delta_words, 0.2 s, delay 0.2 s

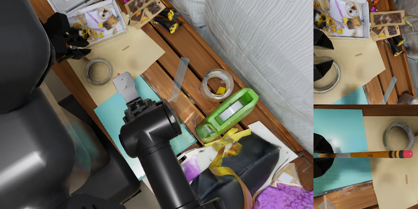R -62 1034 191, -17 94 29, 87 0 50, 6. L -226 1013 379, 59 78 20, 33 0 -95, 18. Camera 1119, 0 98 19, 100 0 0

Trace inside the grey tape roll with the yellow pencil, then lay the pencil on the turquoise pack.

R right 38 down 15 near 30 tipnear 9 cw 1 tipright 5 close 6 L right 11 down 22 near 3 tipnear 2 cw 6 tipleft 8 open 11
